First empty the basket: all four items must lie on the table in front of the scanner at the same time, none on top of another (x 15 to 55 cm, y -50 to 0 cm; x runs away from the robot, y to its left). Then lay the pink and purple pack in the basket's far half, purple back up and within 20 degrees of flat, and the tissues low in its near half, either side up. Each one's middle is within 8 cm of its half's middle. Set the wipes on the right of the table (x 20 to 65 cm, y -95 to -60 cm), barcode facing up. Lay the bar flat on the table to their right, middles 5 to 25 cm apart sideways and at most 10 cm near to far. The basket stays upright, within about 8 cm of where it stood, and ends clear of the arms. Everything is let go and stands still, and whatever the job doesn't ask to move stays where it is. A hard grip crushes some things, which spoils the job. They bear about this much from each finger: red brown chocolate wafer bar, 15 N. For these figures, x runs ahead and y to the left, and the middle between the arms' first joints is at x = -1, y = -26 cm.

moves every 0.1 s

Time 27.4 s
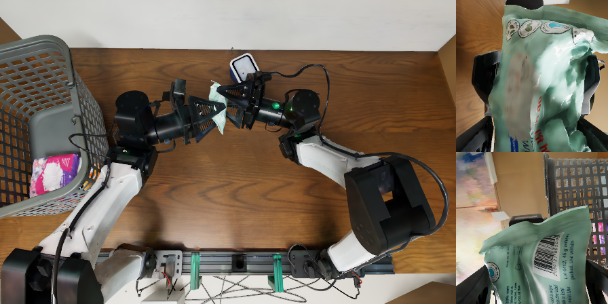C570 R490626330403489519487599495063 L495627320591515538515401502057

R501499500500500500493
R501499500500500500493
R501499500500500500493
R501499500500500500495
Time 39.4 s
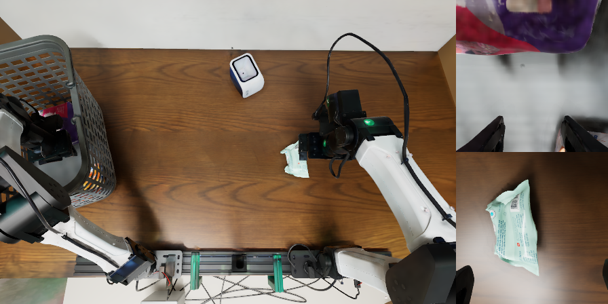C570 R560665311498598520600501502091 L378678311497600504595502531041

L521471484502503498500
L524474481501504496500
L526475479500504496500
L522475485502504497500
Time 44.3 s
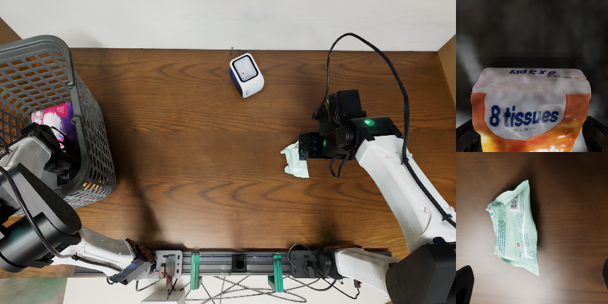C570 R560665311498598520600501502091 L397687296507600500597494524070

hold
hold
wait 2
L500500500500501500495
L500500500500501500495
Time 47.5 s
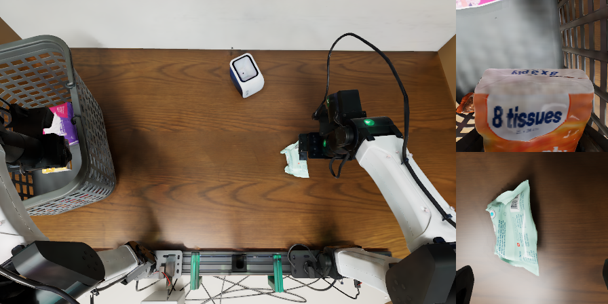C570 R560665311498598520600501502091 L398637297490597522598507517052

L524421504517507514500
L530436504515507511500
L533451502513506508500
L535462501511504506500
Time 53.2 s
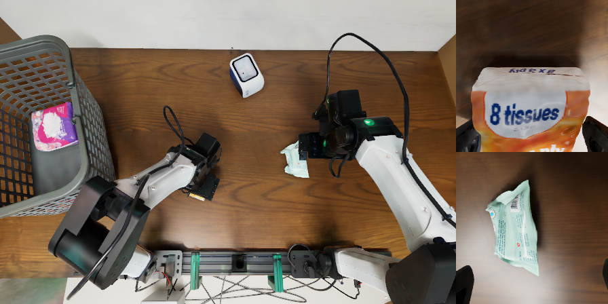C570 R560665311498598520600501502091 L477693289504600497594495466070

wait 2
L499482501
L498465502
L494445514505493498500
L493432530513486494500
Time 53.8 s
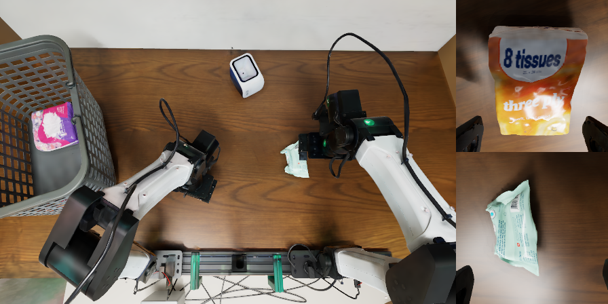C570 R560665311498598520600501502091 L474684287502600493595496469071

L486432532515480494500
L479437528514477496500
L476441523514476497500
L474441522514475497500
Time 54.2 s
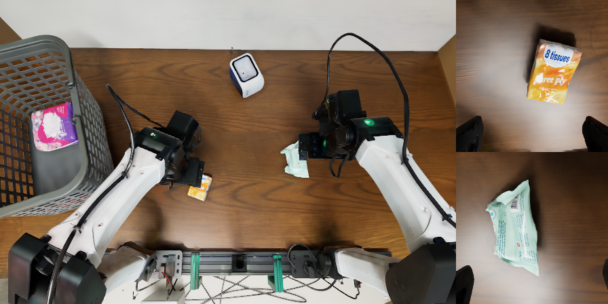C570 R560665311498598520600501502091 L468666292507600504599494491071

L471439521515474498500
L470439521515474499500
L468439519515474500500
L467438518514474501500
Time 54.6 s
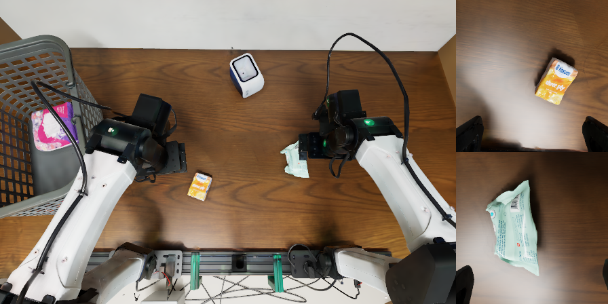C570 R560665311498598520600501502091 L459649296506598516598491516071

L464439517514474501500
L463440517515473501500
L460443514515473501500
L458445512514473502500
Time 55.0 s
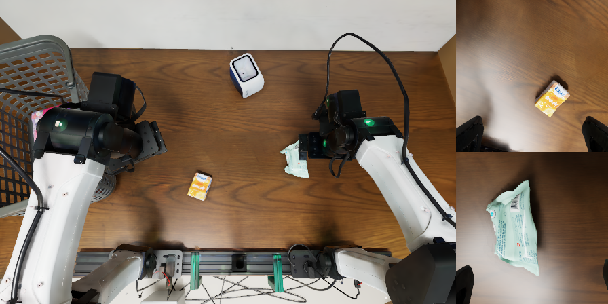C570 R560665311498598520600501502091 L449633301501596528590487541071

L455451508513473502500
L453456507512474502500
L452466504509474502500
L452471502508475502500
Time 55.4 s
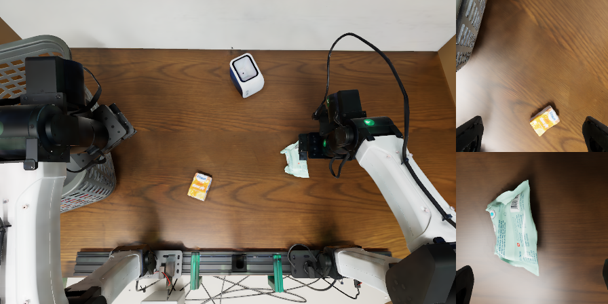C570 R560665311498598520600501502091 L437622302494593536578482560071

L464481501505481502500
L463486499503481502500
L458489497502479501500
L463490497502483502500
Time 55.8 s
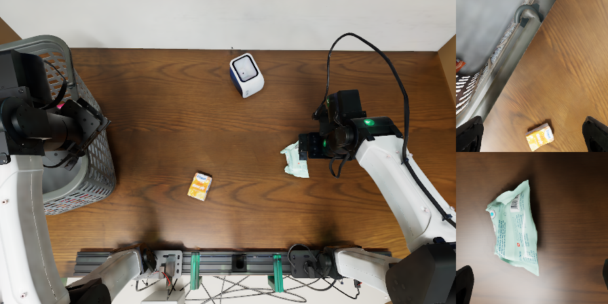C570 R560665311498598520600501502091 L426619302487592537563479575071

L463494495501482501500
L460497493500480501500
L466497494500483501500
L467502494498483500500
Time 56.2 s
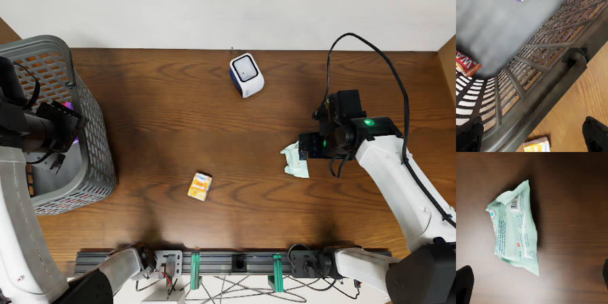C570 R560665311498598520600501502091 L414621300482593531546480587071

L463506492496481500500
L468504493497484500500
L469509492495483500500
L468513489494482499500
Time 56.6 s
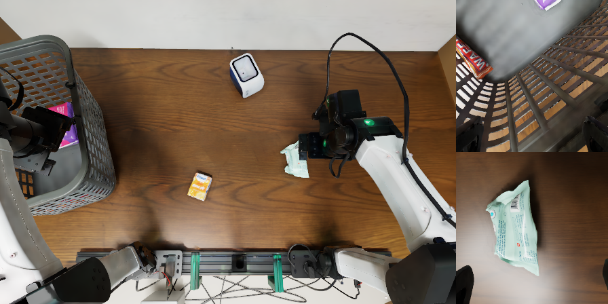C570 R560665311498598520600501502091 L406626299481596523530484594071

L472511490494484499500
L472517489492484498500
L472522488491482497500
L476519488492485498500
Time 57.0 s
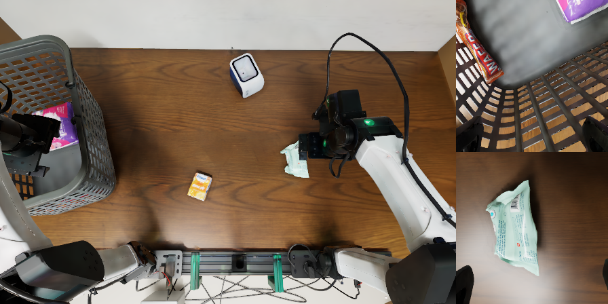C570 R560665311498598520600501502091 L398632297483598513513490599071

L477524487491484497500
L476529486489483496500
L478525487490485497500
L479529487489484497500
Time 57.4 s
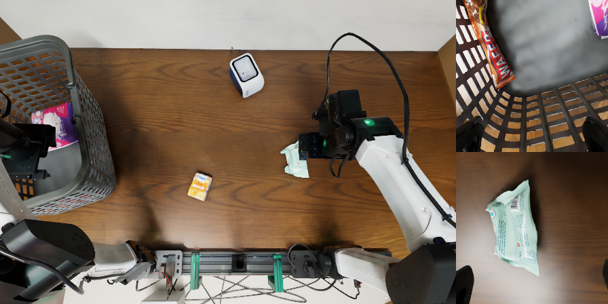C570 R560665311498598520600501502091 L393640294488599501498499600071

L479530486489483497500
L480526487491485498500
L481526487491486498500
L483522488492488498500
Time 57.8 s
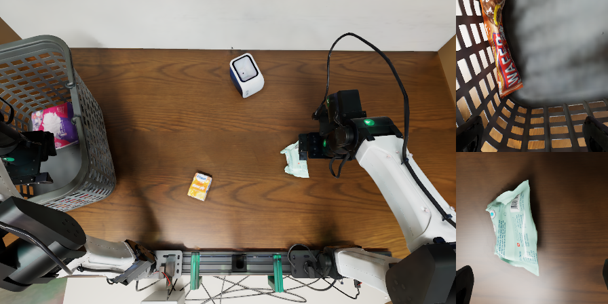C570 R560665311498598520600501502091 L389649292495599491485508599071

L483521489492488498500
L485520490492490499500
L487514491494492500500
L488511491495493501500
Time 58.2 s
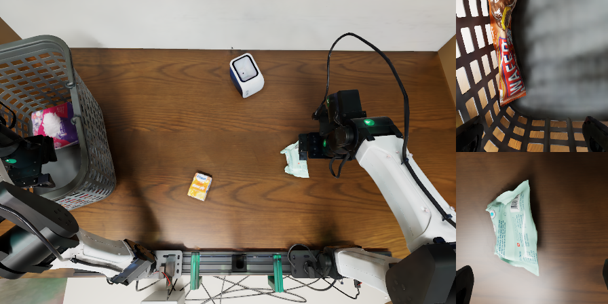C570 R560665311498598520600501502091 L387654291499599485477514596071

L488510491495494501500
L489510491495494501500
L489511491494494500500
L489510491495495500500
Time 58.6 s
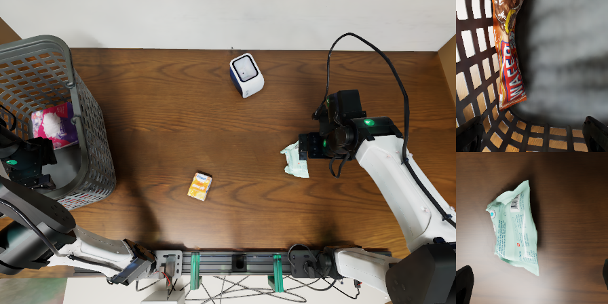C570 R560665311498598520600501502091 L386657290501599483473517595071

L489510491495495501500
L490506492496496502500
L492503493497497502500
L492502493497498502500
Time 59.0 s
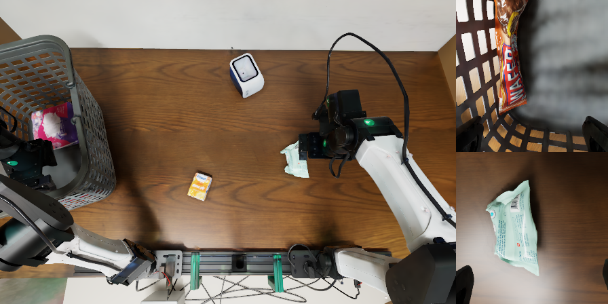C570 R560665311498598520600501502091 L385658289503598481470519594071

L492502494497498502500
L493502494497498502500
L493502494497499502500
L494501495498499502500
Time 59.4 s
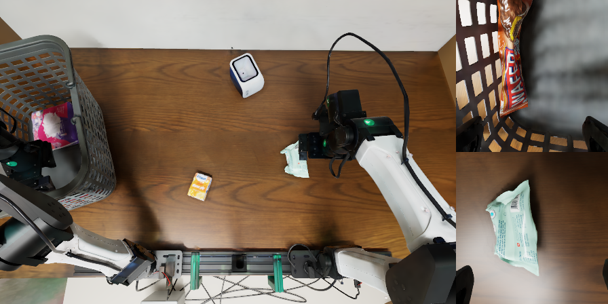C570 R560665311498598520600501502091 L384659289502598480469520593071

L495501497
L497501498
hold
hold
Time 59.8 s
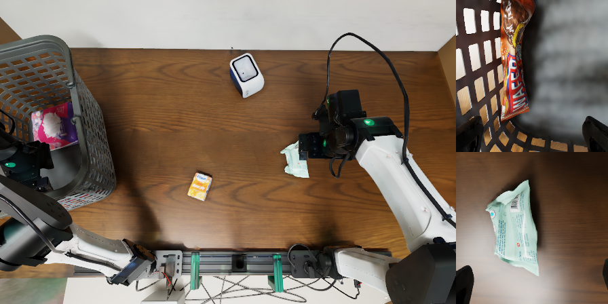C570 R560665311498598520600501502091 L383659288501598479468520593071

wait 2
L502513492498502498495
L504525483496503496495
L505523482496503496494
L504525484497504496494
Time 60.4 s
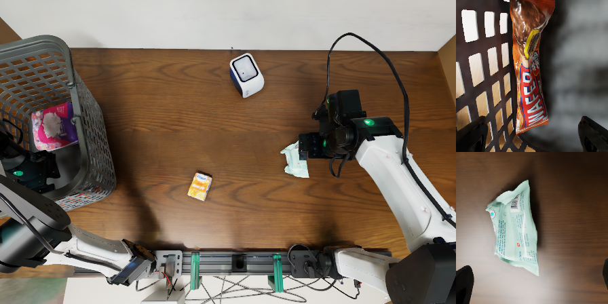C570 R560665311498598520600501502091 L384667284504597476469524592063

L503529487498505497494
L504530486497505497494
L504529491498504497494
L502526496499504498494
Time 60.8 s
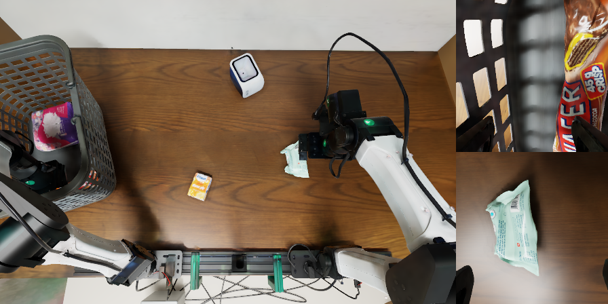C570 R560665311498598520600501502091 L384677280505596474472526592054

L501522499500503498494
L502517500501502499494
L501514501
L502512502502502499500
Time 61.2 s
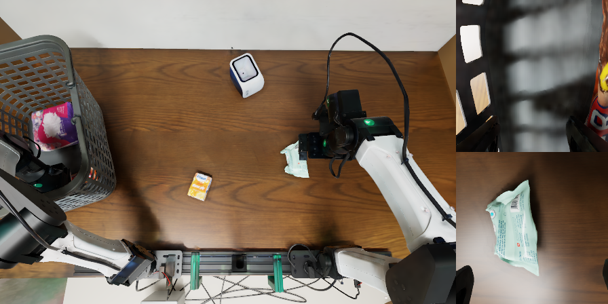C570 R560665311498598520600501502091 L384682280505597475472525593047

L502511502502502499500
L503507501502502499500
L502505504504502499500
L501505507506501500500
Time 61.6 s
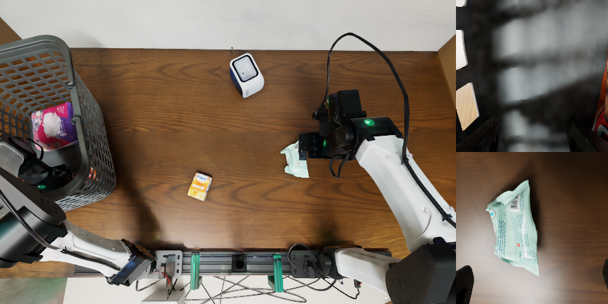C570 R560665311498598520600501502091 L383686281503597477472523593047

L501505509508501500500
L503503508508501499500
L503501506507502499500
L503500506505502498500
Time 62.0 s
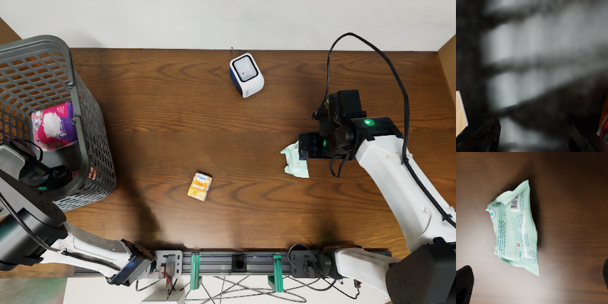C570 R560665311498598520600501502091 L383687282502598481472519594047

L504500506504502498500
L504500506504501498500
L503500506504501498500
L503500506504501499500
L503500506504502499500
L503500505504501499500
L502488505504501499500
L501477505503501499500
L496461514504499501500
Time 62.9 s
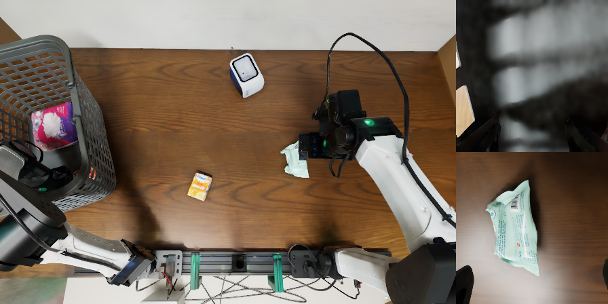C570 R560665311498598520600501502091 L384686280505598479472521594047

L487446526506497506500
L480442540509494511500
L481444544508491513500
L486453541507492512500
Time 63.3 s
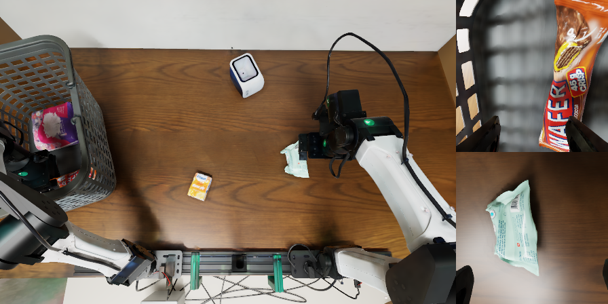C570 R560665311498598520600501502091 L379671290498599484465514593047

L489463535505492511500
L495479521502494506500
L498489512501497503500
L500493507
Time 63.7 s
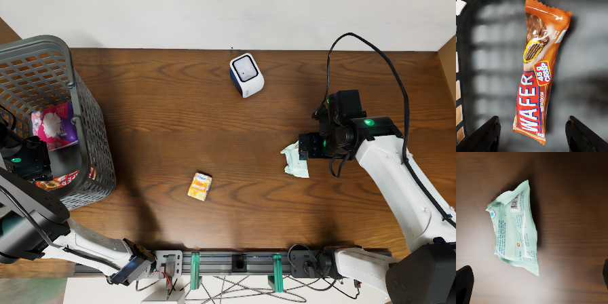C570 R560665311498598520600501502091 L377665295493599486459510591047

L501492507
L501492507
L501492507
L500494507
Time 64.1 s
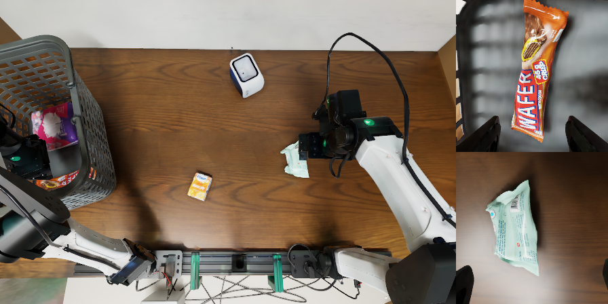C570 R560665311498598520600501502091 L377664296493599486459510591047

L501496505
L501498502
hold
hold
hold
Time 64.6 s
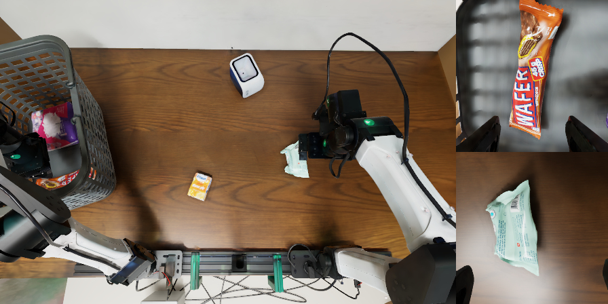C570 R560665311498598520600501502091 L377663296492599487459509591047

L500512499501504497516
L501525499503507494516
L503538496503509492508
L508546492501510489500
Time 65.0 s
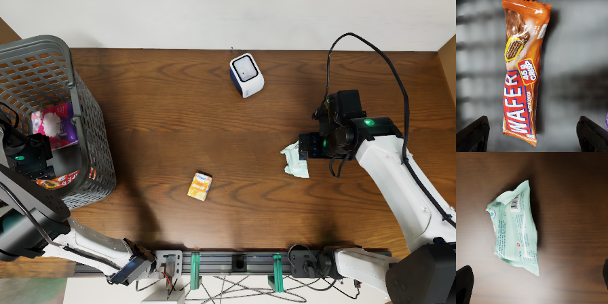C570 R560665311498598520600501502091 L376669298493599490465507593062

L508542490501508489500
L507535491501506491500
L506528492501504493500
L506525493501503495500
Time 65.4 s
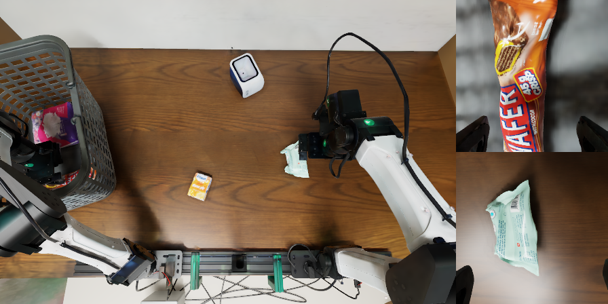C570 R560665311498598520600501502091 L377678297497600491470508595062

L505521492500502495500
L506519492500501495500
L505518492500500496500
L505518492500500496500
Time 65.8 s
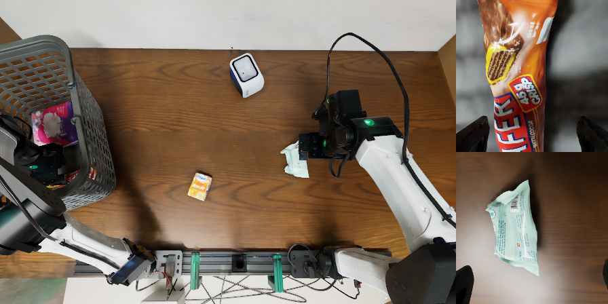C570 R560665311498598520600501503091 L377681297498600491471508596062

L505518491500500496500
L505519491500500496500
L505517491500500496500
L505514491500500496500
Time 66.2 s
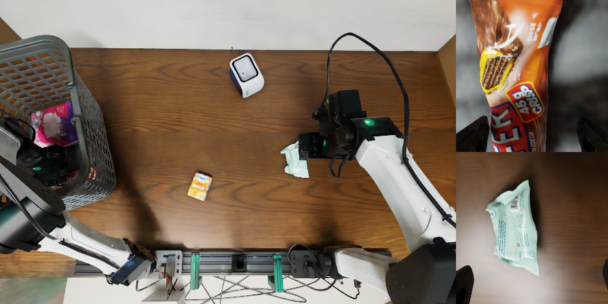C570 R560665311498598520600501503091 L377684297498600491472508596063

L505512492500500496500
L505511492500500496500
L505510492500500496500
L505510492500500496500
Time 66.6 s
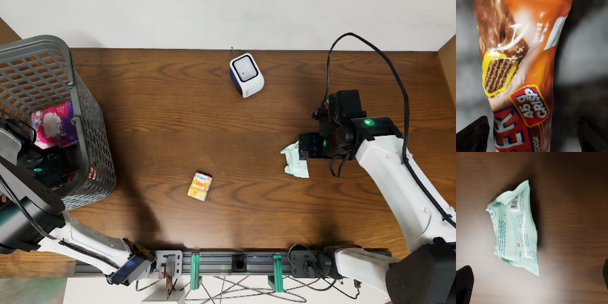C570 R560665311498598520600501503091 L377685297498600491472508596063

L504507494500500497500
L502504497
L501502499
hold
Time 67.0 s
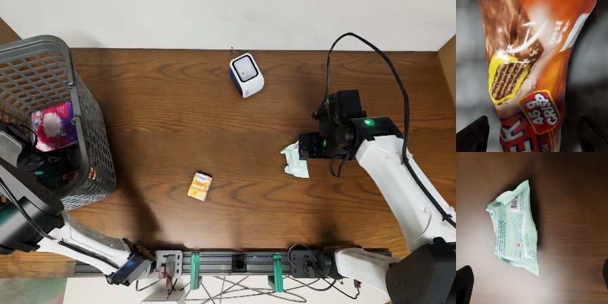C570 R560665311498598520600501503091 L378687295501600491472509596063

hold
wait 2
L500500500500500500495
L500500500500500500495
L500500500500500500495
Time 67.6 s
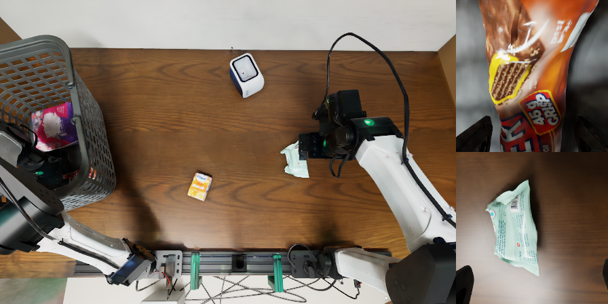C570 R560665311498598520600501503091 L378687295501600491472509596058

L500500500500500500495
L500500500500500500495
L500500500500500500495
L500500500500500500495
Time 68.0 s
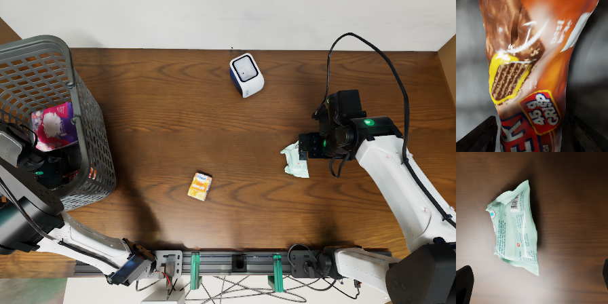C570 R560665311498598520600501503091 L378687295501600491472509596050

L500500500500500500495
L500500500500500500495
L500500500500500500495
L500500500500500500495
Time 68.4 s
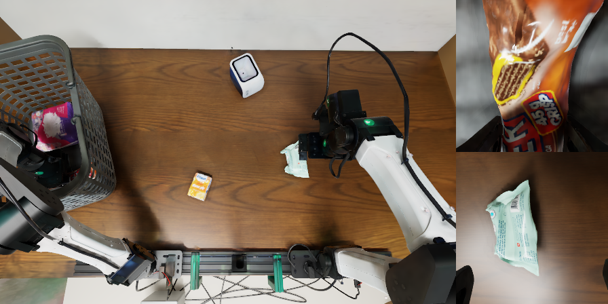C570 R560665311498598520600501503091 L378687295501600491472509596043

L500500500500500500495
hold
hold
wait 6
L503483501500500500495
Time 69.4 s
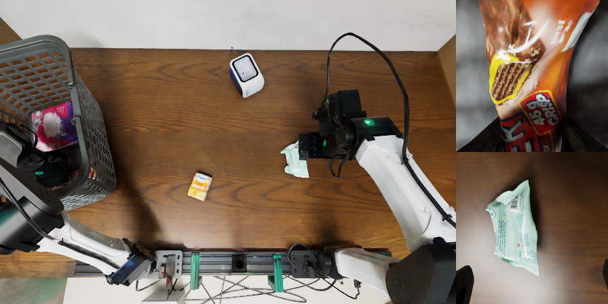C570 R560665311498598520600501503091 L378687295501600491472509596040

L507466503500500500495
L503442508505504504495
L494422518512507510495
L489431520513507512495
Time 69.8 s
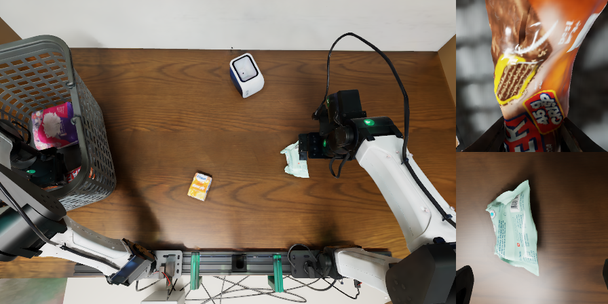C570 R560665311498598520600501503091 L381678293505599488473512596036

L492428519515510513495
L499428514513513512495
L503417513515516513500
L502407516518518516508
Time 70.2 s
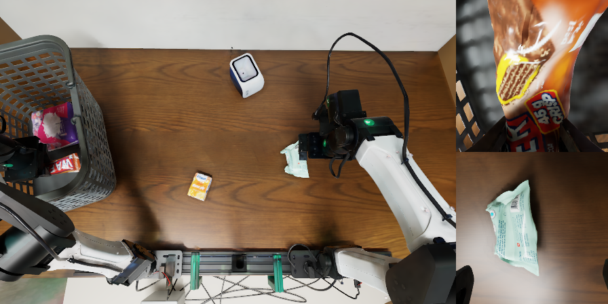C570 R560665311498598520600501503091 L379657296493600502484497599034

L503429514515514513500
L507433513514515512500
L513431512513516511500
L519419516516519513500
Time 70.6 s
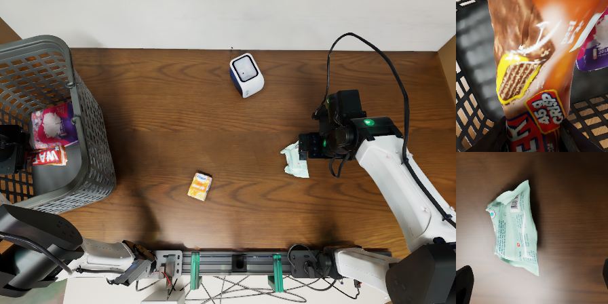C570 R560665311498598520600501503091 L380642297487599511495488599034

L516432514515515513500
L521431514515516513500
L535439515513519511500
L548438520513524511500
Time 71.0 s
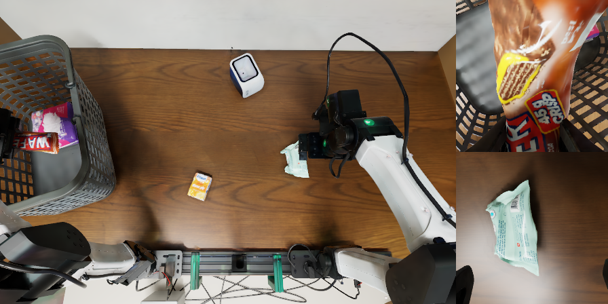C570 R560665311498598520600501503091 L386624303480594527515476596034

L555451518511523510500
L553462515509520508500
L550474511506517507500
L536481506505512505500
